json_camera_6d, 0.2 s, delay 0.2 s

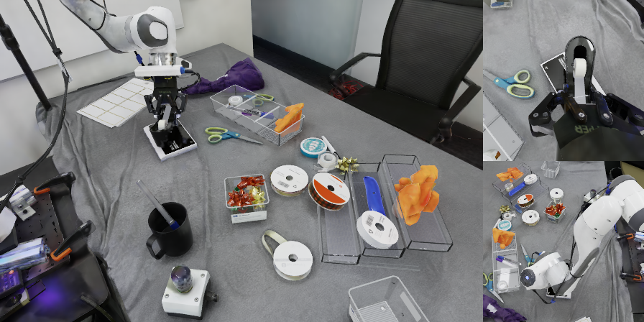R -242 -125 1033, 2 98 21, -100 1 8, 50. Camera 624, -7 -75 -66
{"arm": {"position": [-0.242, -0.125, 1.033], "rotation": [-0.072, 0.215, -0.974, -0.997, 0.007, 0.076], "gripper": 0.050}}

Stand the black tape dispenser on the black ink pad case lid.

{"arm": {"position": [-0.239, -0.123, 1.042], "rotation": [-0.073, 0.235, -0.969, -0.997, 0.016, 0.079], "gripper": 0.010}}
